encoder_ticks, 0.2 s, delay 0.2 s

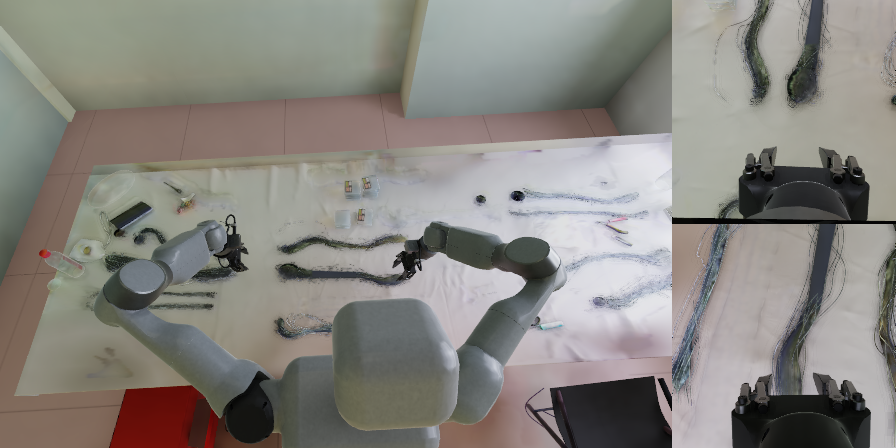R joints 38 45 -112 85 46 -2 -42, 455 -205 64, -6 35 -94, 99 15 -1, 56. L joints 117 45 -45 -87 -49 4 37, 500 360 171, 14 -17 -97, -99 -4 -13, 60. Camera -29 26 1393, 48 -1 -88, -6 -100 -2
2480,2560,769,3012,2567,2023,1568,56,3376,2565,1535,1056,1489,2091,2467,60

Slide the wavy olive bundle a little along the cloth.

2481,2553,764,3025,2558,2023,1575,57,3359,2554,1547,1048,1497,2087,2473,59
